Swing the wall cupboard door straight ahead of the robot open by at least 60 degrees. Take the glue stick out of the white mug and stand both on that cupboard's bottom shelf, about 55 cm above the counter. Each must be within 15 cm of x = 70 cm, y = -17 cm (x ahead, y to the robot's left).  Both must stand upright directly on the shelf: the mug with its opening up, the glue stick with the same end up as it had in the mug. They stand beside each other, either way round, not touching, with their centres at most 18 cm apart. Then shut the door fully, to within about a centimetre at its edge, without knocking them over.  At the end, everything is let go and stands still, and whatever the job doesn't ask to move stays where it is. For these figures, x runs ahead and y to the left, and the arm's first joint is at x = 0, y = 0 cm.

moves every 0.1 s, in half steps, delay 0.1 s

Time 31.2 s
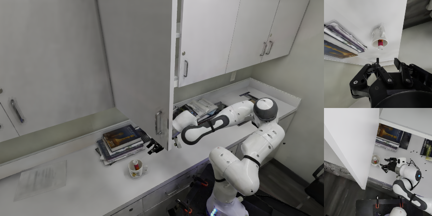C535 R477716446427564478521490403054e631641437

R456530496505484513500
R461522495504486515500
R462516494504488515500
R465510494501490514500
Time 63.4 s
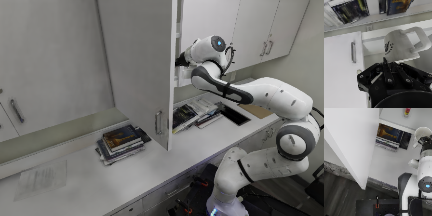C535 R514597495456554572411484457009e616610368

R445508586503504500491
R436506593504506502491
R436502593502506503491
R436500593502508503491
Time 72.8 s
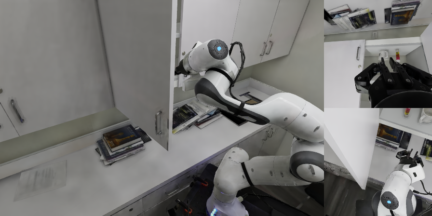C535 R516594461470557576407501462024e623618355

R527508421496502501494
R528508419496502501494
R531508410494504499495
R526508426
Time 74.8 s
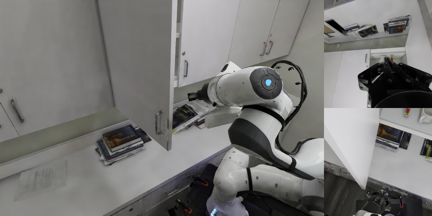C535 R532594403476556579404501471004e633640338

R513494416494502499500
R508496413494504499500
R503496401493504498490
R503494419493504498495
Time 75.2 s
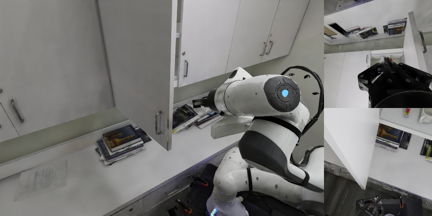C535 R534594391477556579404500472004e632642335

R488492420493506498500
R474492419493508498500
R461492408493508498500
R463490427493506498500
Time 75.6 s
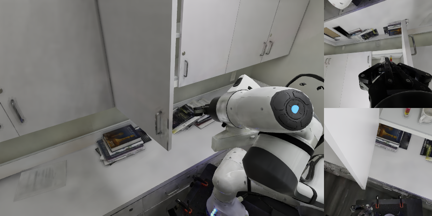C535 R533594380480556581403500476000e628642331

R450488433492508496500
R439486436490510497500
R426486431488510497500
R437488445488508497500
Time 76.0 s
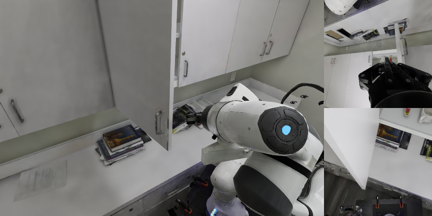C535 R527593370485554583402500482000e619640326

R431486450489508496500e402456482
R425486450490510497500
R416486444490512497500
R430486453490508497500
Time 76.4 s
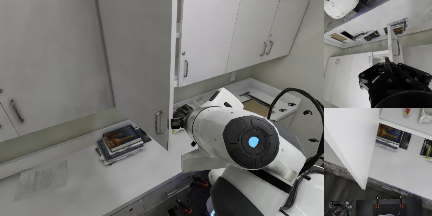C535 R517593364491555583401500489000e607636322

R426486480489510499500
R424486504489512499500
R415488518487514500500
R434490513489510499500
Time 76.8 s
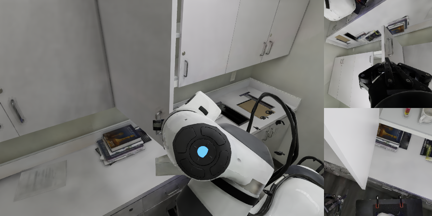C535 R507592363498554584400500498000e593633320

R441490528489510499500
R447492539489508499500
R444494552489510499500
R454494541490506500500
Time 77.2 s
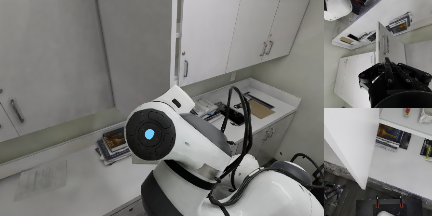C535 R499591368505555584400500506000e583630321

R460496552490504500500
R464498561491502502500
R466498560494498502500
R494498561494496502500
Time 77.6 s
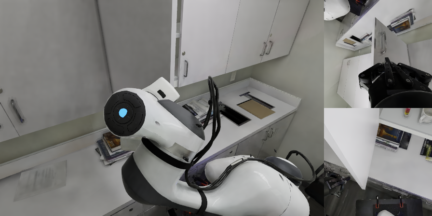C535 R493592378511557581401500513000e576628324

R521498560
R548496559496492501500
R563498557497488500500
R571500558499482498500
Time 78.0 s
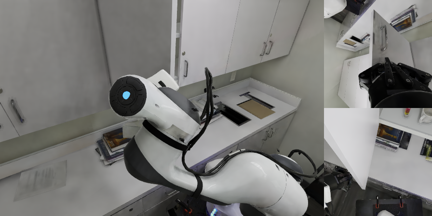C535 R496592388512558581401499515000e579626325

R577502562499482496500
R574504562501484494500
R571504568501484494500
R568504571501484494500
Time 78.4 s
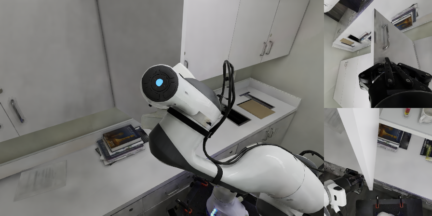C535 R505591397507559580401498510000e590626325

R569504575501482494500
R554504559501484494500
R552504563502484496500
R550504567502484496500
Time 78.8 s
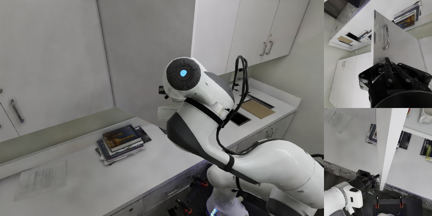C535 R514591407504559581400499506000e599628326

R552504576502482496500
R544504562500484497500
R543504568499484496500
R541502572499482496500
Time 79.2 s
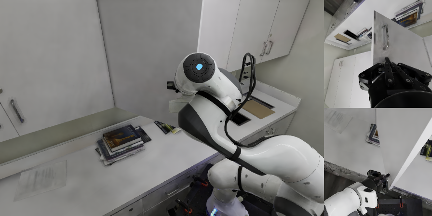C535 R520591417501559581400498502000e604629327

R541502582502482496500
R535502567502484496500e531508507
R531502569502482496500
R530502573502482496500
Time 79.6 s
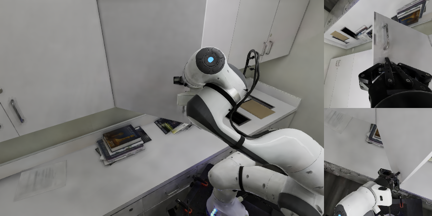C535 R526592428498559581400498498000e608629329

R529500582502482496500
R523500568500484497500
R520502574499482496500
R513500579499482496500
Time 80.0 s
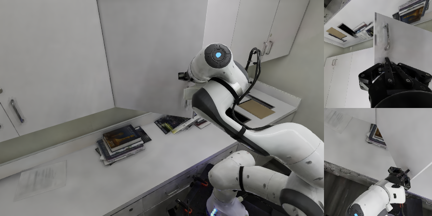C535 R531592439495558581400499494000e611629330

R512500590499480496500
R506500576499482496500
R501500583498482497500
R497498586499482498500
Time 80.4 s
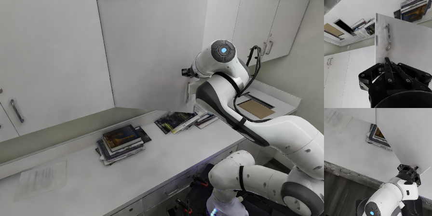C535 R534592450491558581401499490000e612627333

R496498595500482497500
R495498581500482497500
R490498584499482496500
R488496588499482496500
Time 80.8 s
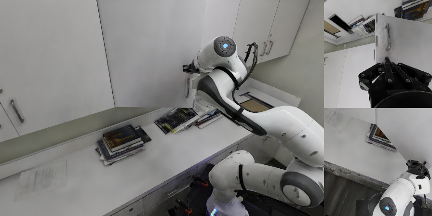C535 R535592462488558580401499486000e613623338

R487496597500482497500
R485494581499484498500
R481494586498484497500
R476490590499484496500
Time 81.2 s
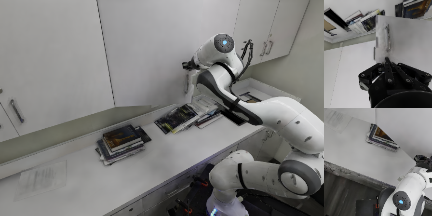C535 R535593472484558580402499482000e612619342

R474486599500482497500
R477484584500484497500
R472484588500484497500
R468484592500484497500
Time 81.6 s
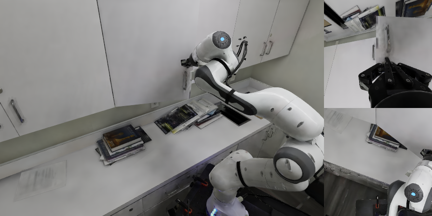C535 R533594485481559579403499477000e610614350

R464482600500484497500
R467482584500486497500
R462482588502484499500
R458482586502484499500
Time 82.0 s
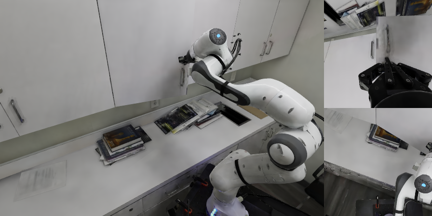C535 R531594495478559578404500473000e608609357

R457484585500484500500
R459484578500486500500
R466484560500486500500
R468484550500488500500
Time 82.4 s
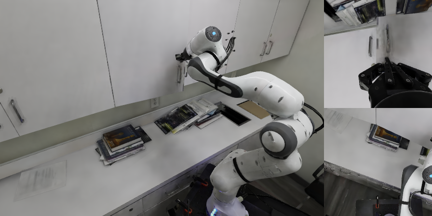C535 R527594507475559577405500469000e604605365

R471484543500488500500
R472482539500490500500
R474484535500490500500
R475484533500490500500
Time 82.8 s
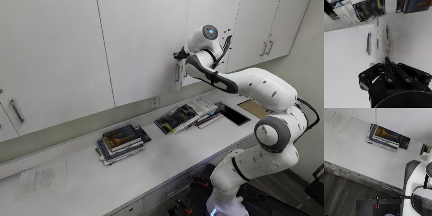C535 R524594512474559577405501468000e602603370

R476484531501490502500
R476484531501490502500
R478486530501490502500
R479486524500490500500
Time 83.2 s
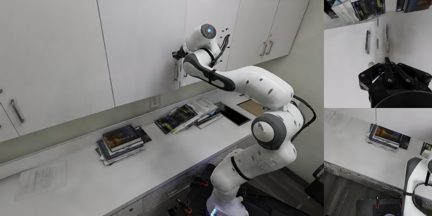C535 R523593515474559576406501467000e600603372

R482486519500490500500
R484486515500492500500
R487486513501492502500
R489488511501492502500
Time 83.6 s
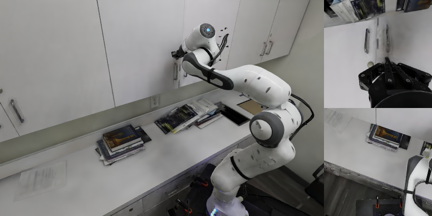C535 R522593516473559576406501466000e599602374

R487488510501492502500
R490490510500494500500
R492492509
R494496505
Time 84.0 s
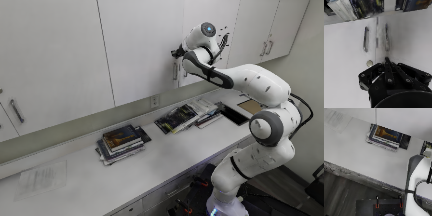C535 R521592517471559575407500464000e599602375

R494496505
R494496505
R494496505
R494496505
R494498505
R494498505
R494498505
R494498505
R494498505
R504498489500500500540
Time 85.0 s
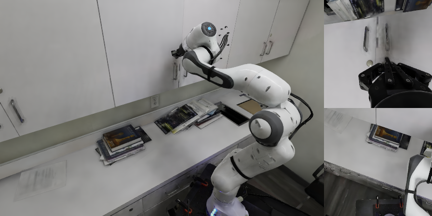C535 R521592517471559575407501463000e599602375

R513498475500500500540
R518498465500500500540
R522502457500498500540
R526506452500500500540
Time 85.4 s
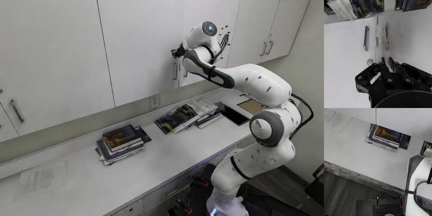C535 R521591516470558576407500463025e599602374

R529510449497500500540
R529518449496500498540
R529522449496500498540
R527524451496500498530
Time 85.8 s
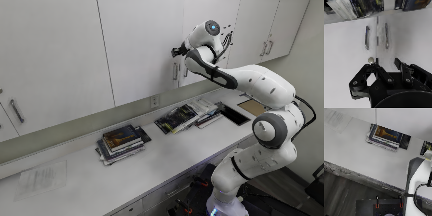C535 R523589514469557576407499463062e601603373

R527526451498500497521
R525526455496500495512
R524526459
R523524464
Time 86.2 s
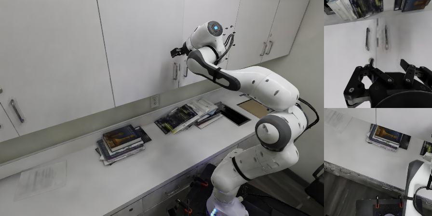C535 R524589511469557576407499462088e603604371

R521524468
R519524470
R518524471
R517518474
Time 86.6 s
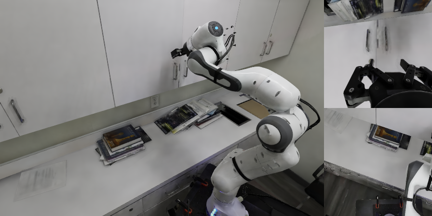C535 R524590510469558575408499462088e604604370

R516512482
R514506492
R508504501
R504502505
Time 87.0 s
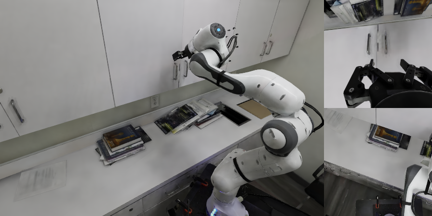C535 R526592506469559575408500462088e606605367

R499500508
R498496507
R495496507
R495496507
R495496507
R498496507
R498494507
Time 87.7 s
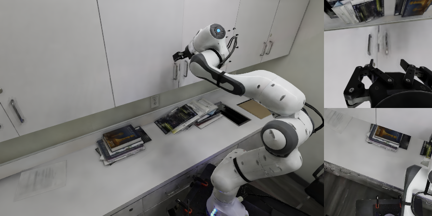C535 R527593506470559575407501462088e606605367

R498492507
R498492504
R498494504
R498496501
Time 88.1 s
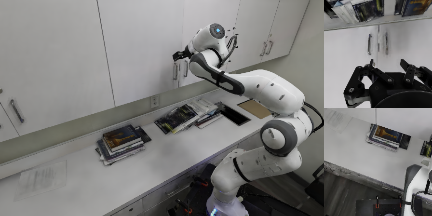C535 R527592507470559575407501463088e605605367

hold
hold
hold
hold
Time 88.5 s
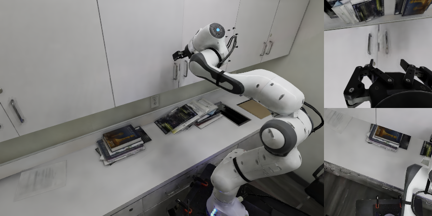C535 R527592507470559575407501463088e605605367

hold
hold
hold
hold
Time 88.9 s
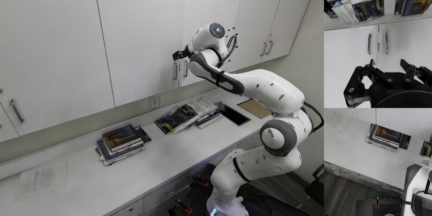C535 R527592507470559575407501463088e605605367

hold
hold
hold
hold
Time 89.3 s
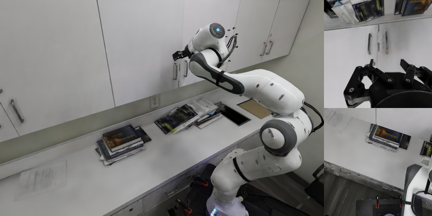C535 R527592507470559575407501463088e605605367

hold
hold
hold
hold
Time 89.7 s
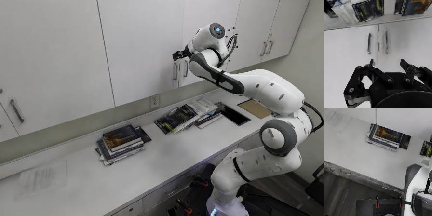C535 R527592507470559575407501463088e605605367

done
